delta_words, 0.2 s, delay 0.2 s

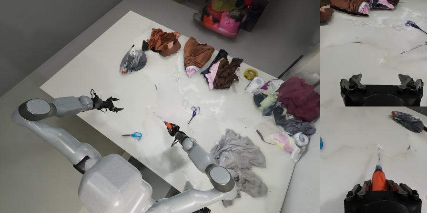R 69 1261 437, -42 63 65, 56 -38 73, 34. L -304 1147 571, 65 67 35, 47 0 -88, 88. Camera 1367, 0 90 43, 100 0 0

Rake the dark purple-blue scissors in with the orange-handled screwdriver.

R left 111 down 27 near 26 tipnear 8 ccw 5 tipleft 21 close 34 L right 0 tipaway 0 open 1
